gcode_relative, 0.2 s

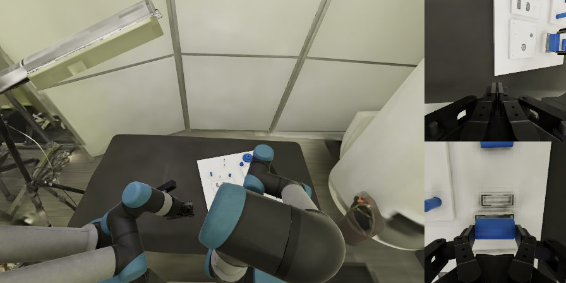R 371 -270 68, -6 -1 -100, -98 -21 6, 54. L 232 18 153, 12 -52 -85, 19 -83 53, 1. Camera -89 -55 959, 66 -2 -75, -1 -100 2

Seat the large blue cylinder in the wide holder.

T1 G91 G1 X-0.9 Y-0.2 Z-3.7 A0.3 B-1.6 C0.0 S14.3
T2 G91 G1 X0.0 Y0.0 Z0.0 A0.0 B0.0 C0.0 S0.0
